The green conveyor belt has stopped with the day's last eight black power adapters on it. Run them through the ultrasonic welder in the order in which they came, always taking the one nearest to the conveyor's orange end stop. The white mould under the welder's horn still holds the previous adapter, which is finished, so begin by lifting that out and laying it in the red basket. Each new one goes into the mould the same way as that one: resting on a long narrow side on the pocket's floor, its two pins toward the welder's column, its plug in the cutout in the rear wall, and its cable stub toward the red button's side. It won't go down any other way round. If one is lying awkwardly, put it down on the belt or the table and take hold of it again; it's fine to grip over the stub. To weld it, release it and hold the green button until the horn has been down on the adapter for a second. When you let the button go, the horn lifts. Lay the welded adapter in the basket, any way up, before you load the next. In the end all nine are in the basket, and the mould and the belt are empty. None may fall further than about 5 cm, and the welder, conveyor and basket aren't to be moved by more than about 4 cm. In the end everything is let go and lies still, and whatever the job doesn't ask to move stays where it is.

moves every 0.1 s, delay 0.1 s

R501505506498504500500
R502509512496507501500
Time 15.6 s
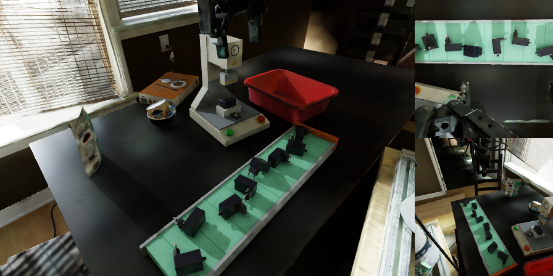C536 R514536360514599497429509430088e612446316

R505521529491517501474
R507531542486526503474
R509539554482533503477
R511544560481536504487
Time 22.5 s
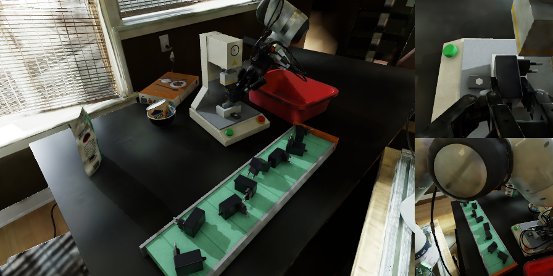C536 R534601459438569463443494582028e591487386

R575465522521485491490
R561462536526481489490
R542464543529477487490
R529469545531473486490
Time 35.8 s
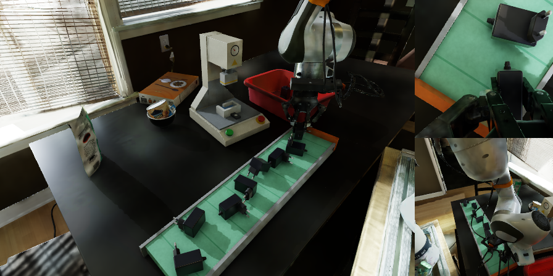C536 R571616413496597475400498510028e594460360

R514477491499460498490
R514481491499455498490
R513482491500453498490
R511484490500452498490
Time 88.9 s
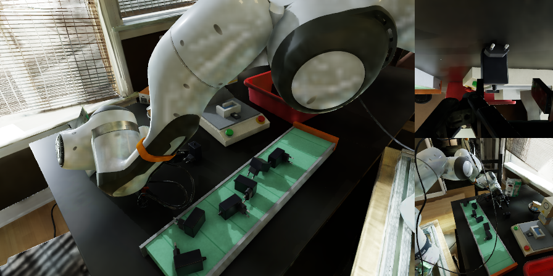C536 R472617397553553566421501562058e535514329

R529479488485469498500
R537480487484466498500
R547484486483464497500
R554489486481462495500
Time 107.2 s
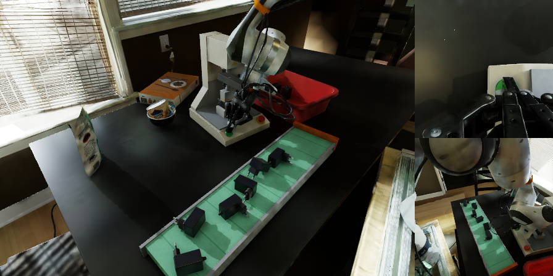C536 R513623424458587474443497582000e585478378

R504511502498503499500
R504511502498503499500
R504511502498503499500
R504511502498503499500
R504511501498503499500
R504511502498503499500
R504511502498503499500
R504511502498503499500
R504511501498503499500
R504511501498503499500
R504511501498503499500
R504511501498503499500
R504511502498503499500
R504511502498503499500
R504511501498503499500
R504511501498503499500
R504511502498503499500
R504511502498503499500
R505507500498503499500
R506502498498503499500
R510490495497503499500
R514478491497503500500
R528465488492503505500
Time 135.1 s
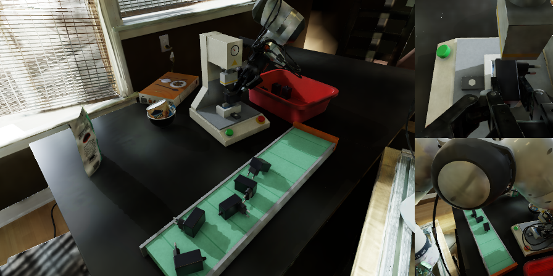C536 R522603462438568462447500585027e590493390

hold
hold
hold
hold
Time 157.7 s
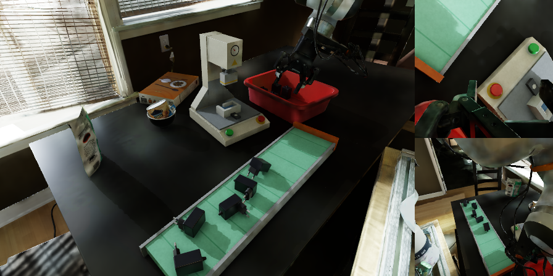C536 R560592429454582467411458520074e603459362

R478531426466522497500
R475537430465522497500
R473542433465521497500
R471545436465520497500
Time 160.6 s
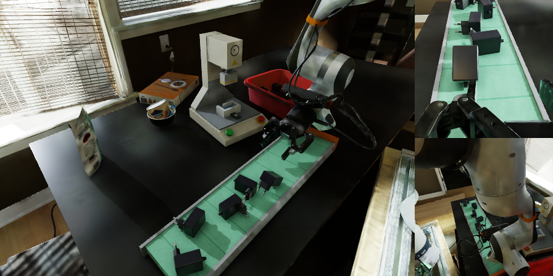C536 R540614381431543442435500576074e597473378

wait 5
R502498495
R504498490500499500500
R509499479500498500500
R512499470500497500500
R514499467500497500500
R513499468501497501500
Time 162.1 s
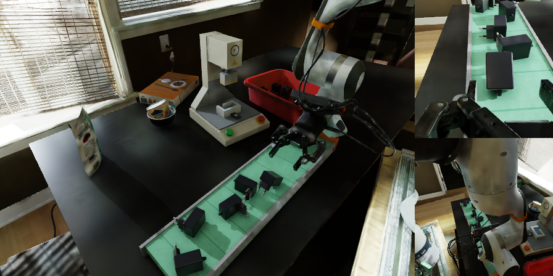C536 R545613369434542438433503574074e598471376

R501499497503499502500
R501500498503499502500
R501500498503499502500
R501500498
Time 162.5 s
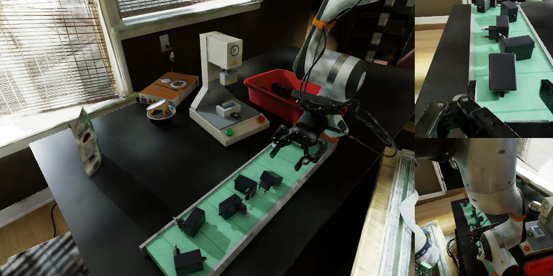C536 R545613368434542438432502574074e598470375

hold
hold
hold
hold
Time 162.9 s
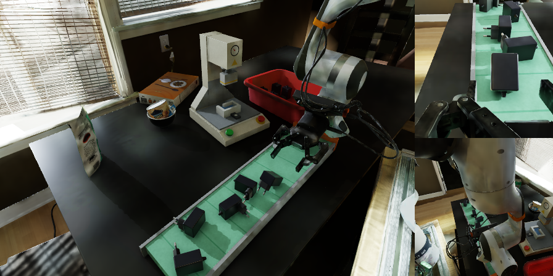C536 R546613368434543438432500573074e598470375

hold
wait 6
R497502499
R495503497
R489507491
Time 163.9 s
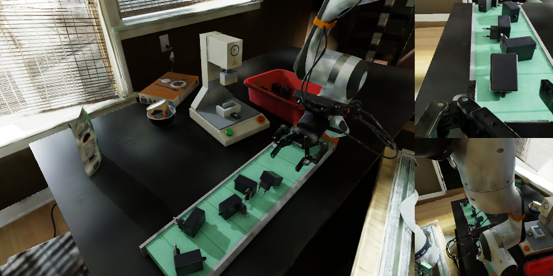C536 R545613368433543439432500574074e598470375

R484511486
R481514482
R480518480499500499500
R483517483
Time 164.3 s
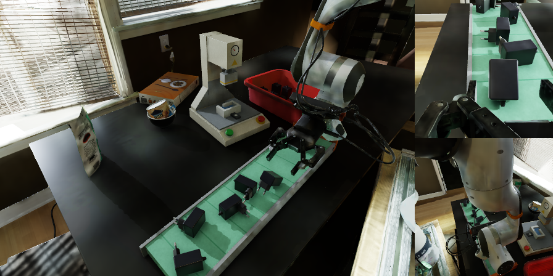C536 R540615364433543440433500575074e596470375

R487516486
R492512492
R496510496
R497508498
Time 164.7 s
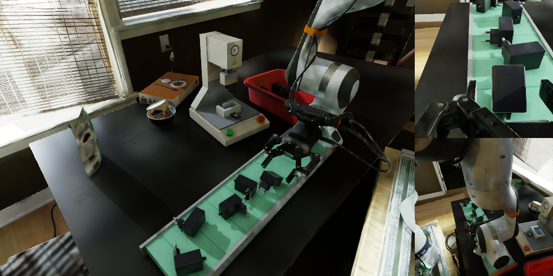C536 R538617361433543440433500574074e594471376

R497507499
R497507499
R497507499
R497507499499499501460
R497506500499499501460
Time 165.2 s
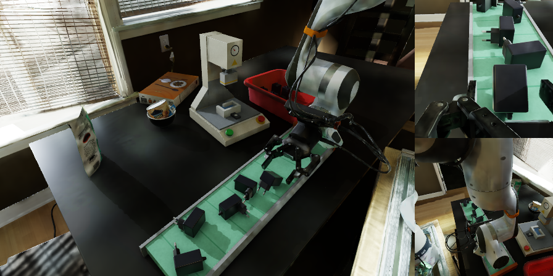C536 R538618361433543439433500574066e594473376

R497504501500499500460
R498502502500500500460
R499500502500500500460
R501499501500500500460
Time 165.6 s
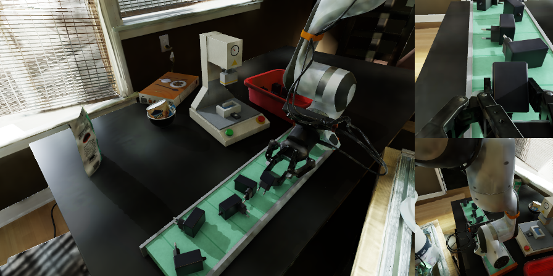C536 R537619361433543439433500574040e593474377

R502498501500500500461
R502498500500500500461
R502498500500500500461
R502498500
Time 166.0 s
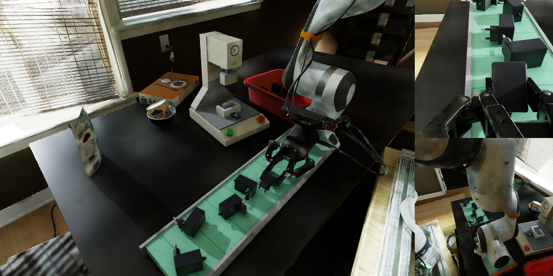C536 R537619361433543439433500574040e593474377

R502498500
R502498500
R501498500
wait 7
R500498499
R500499498
R500499498
R501499498
R501499498
hold
R502494500
R502489502
R505477505
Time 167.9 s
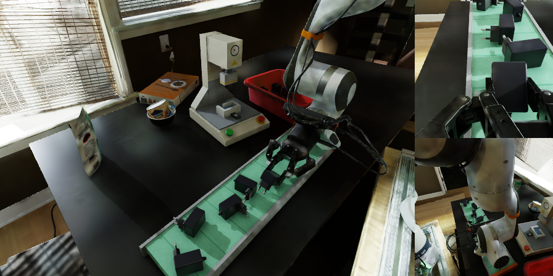C536 R537618361433543439433500574040e594472376

R507465507
R501456507503496503490
R494450505507493507490
R480452501514487513490
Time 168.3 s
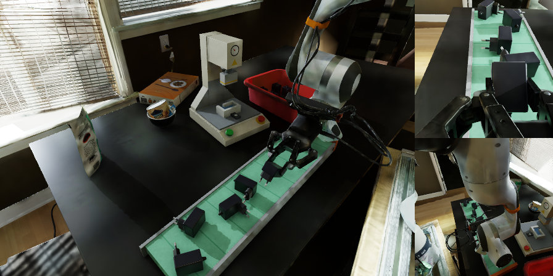C536 R537608363434542438430494571040e595466370

R469456497520481518490
R462466494524477523490
R459475494525474525490
R459485497525473527490
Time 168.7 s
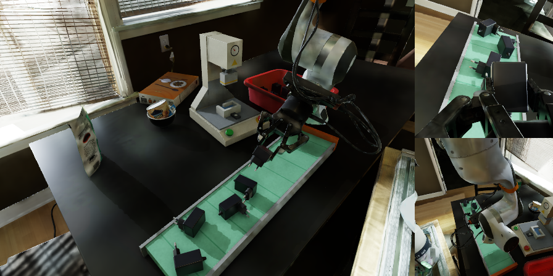C536 R526595361439543434421460547040e595460361

R459492502525473528490
R460499506524474530490
R460505508524474530490
R460512509523474531490
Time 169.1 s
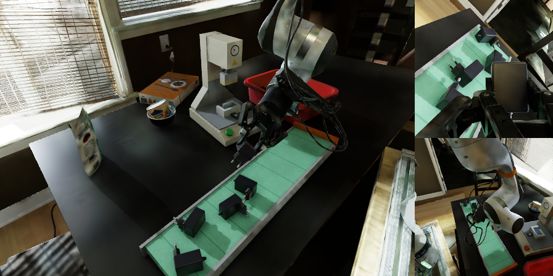C536 R516591360444544430428432515040e593460360

R458518509523474531490
R456522509522474532490
R454524509522474532490
R452525509521474533490
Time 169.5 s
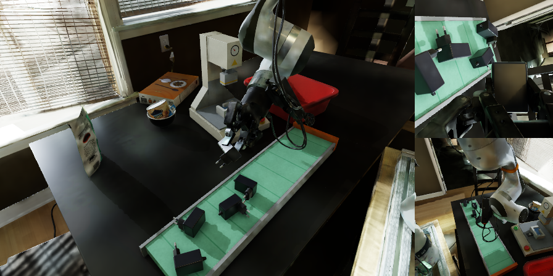C536 R505594360451545425458413475040e588465365

R451525509521474533490
R449524508520474534490
R447524508520475534490
R445524509519475535490e472543526
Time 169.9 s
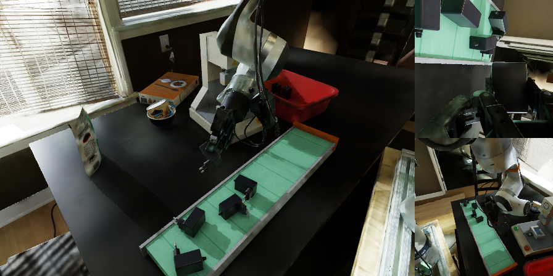C536 R493597360457546422499414449040e582472370

R444525510519475535490e471545525
R444527513518475536490
R443528515518475536490
R443531520517475536490
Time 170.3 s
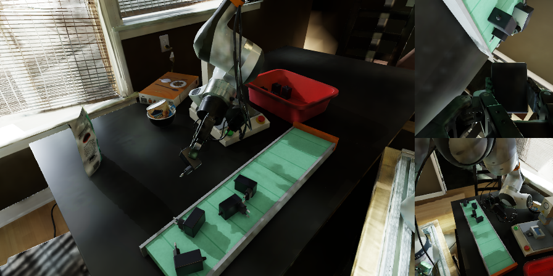C536 R479601361463548420542432440040e575482374

R442533524517476537490
R442537529516476537490
R443539533515477537490
R446541537513478535490
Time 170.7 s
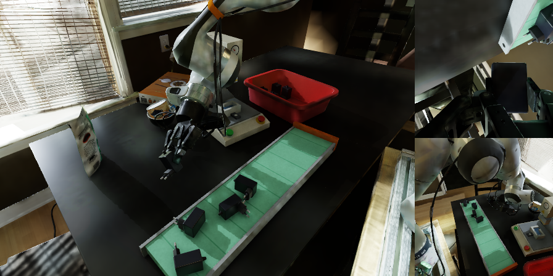C536 R466608367467551421576465446040e568495378

R449542540512478534490
R458542538509482528490
R464541535506486524490
R475538526503492516490
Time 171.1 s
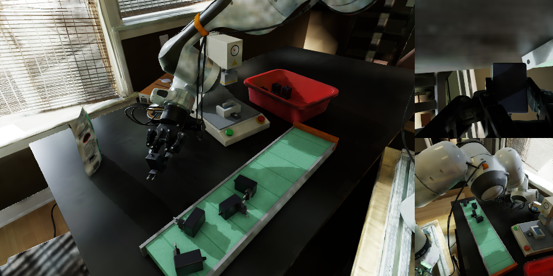C536 R456615374470552420591491459040e563509380

R482536519501496511490
R489532513499498507490
R492529510499499505490
R494526509499500503490
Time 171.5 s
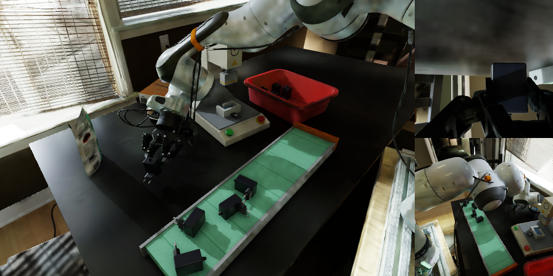C536 R453622377470552420593498463040e560521380

R496524508499501503490
R497521508
R498518507
R498516507
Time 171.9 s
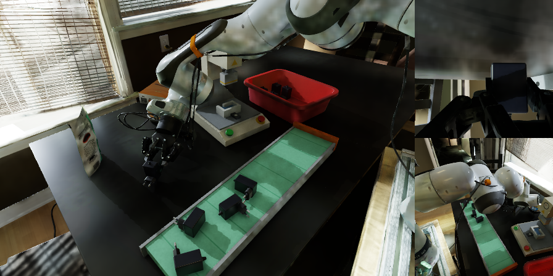C536 R452625378469551420593499463040e559524380

R499514507
R499513506
R499513506
R500513506
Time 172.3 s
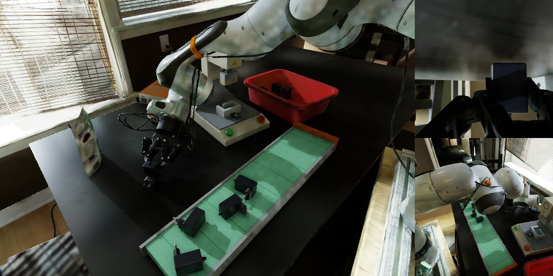C536 R452625378469551420593499463040e559525380

R500512505
R499509504
R499504504
R498502503
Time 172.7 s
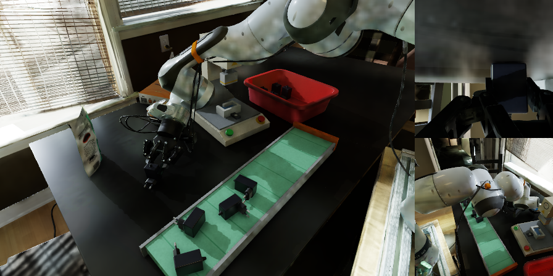C536 R452628379468550419593500463040e559528380

R499502503
R500502502
R501502501
R501502501
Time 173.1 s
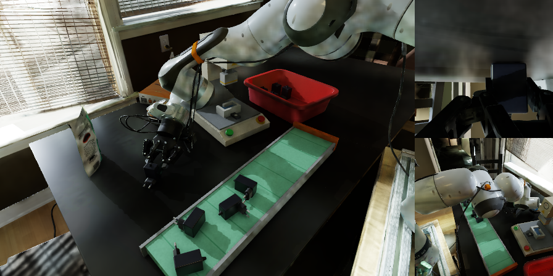C536 R452628379468549419593500463040e559529380

R500501501500500500520
R500500501500500500520
R500500501500500500520
R499499501499501500512
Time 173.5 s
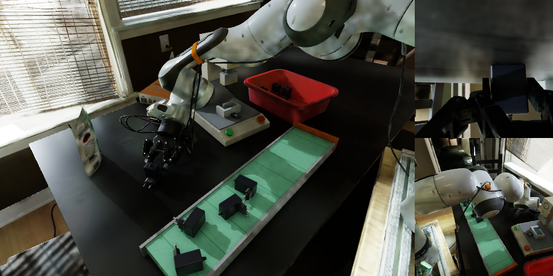C536 R452629379468550419593500463057e559530380

R500495504
R501491508
R506484518500501499500
R511478525
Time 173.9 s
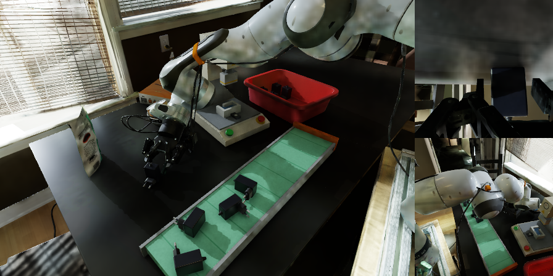C536 R452628381467550420593500462058e560530381

R520474525502503491500
R527472522504506483500
R533471512508510473500
R537471503511513466500
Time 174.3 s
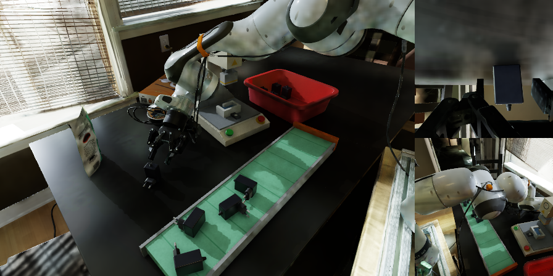C536 R456624391467556424590493456058e561523381

R538471493515517464500
R538472486519520463500
R536472479521524465500
R536471476523527468500
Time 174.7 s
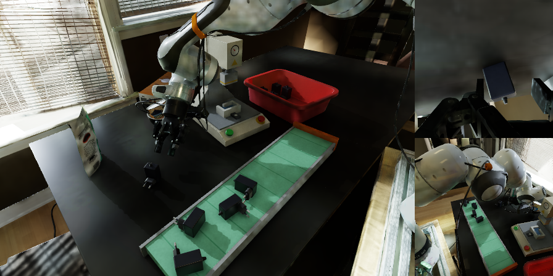C536 R460619390476578442572474436058e560501373

R534470473524530472500
R533469473524533476500
R530468474524536482500
R527468475524538488500
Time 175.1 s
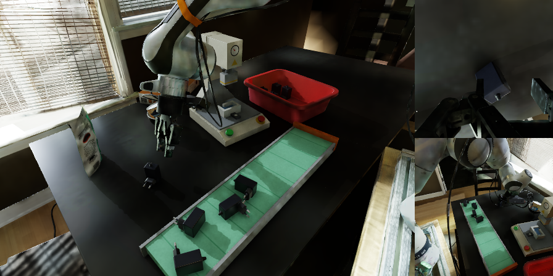C536 R462614384481592465547478415058e558484359

R525470479522539495500
R523471482520540500500
R521479488516540506500
R517485493514540512500
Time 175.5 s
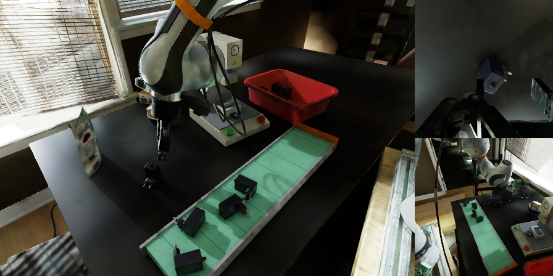C536 R461608378474597495512498401058e558473343

R512499498508538516500
R507511500504536519500
R503519503500530518500
R499526506498525516500
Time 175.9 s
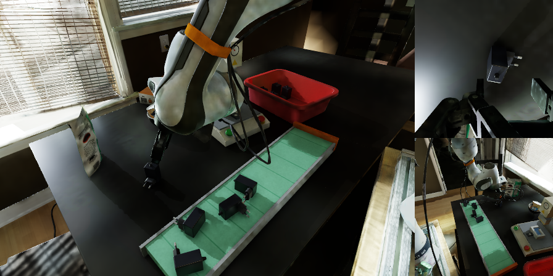C536 R460609375458590515480506402058e556474338

R499524508496519512500
R500519510496515508500
R501509510497510505500
R500501508497508503500
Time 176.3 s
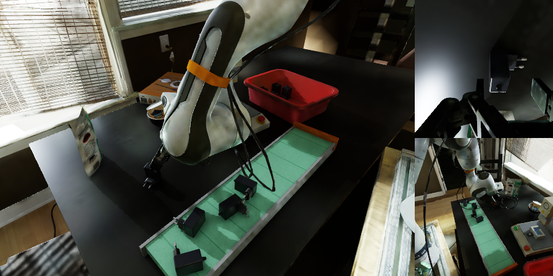C536 R459617376452585519468502405058e552480344

R501497505498506502500
R502496503498505502500
R504497503498505501500
R505498503498505501500
